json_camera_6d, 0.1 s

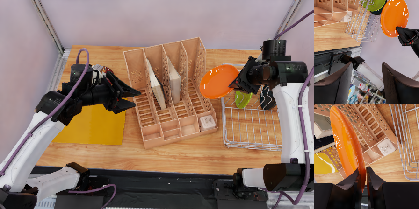R 264 -69 797, -20 -9 98, 81 55 22, 7. L -77 -22 750, 71 -15 68, 40 -71 -58, 43. Camera 953, -2 -52 -85
{"right": {"position": [0.264, -0.069, 0.797], "rotation": [0.555, -0.831, 0.031, 0.808, 0.548, 0.216], "gripper": 0.007}, "left": {"position": [-0.077, -0.022, 0.750], "rotation": [-0.573, -0.687, 0.446, 0.404, -0.711, -0.576], "gripper": 0.043}}

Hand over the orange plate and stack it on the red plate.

{"right": {"position": [0.174, -0.053, 0.780], "rotation": [0.627, -0.749, 0.215, 0.632, 0.650, 0.421], "gripper": 0.000}, "left": {"position": [-0.071, -0.026, 0.740], "rotation": [-0.551, -0.698, 0.458, 0.404, -0.703, -0.585], "gripper": 0.044}}
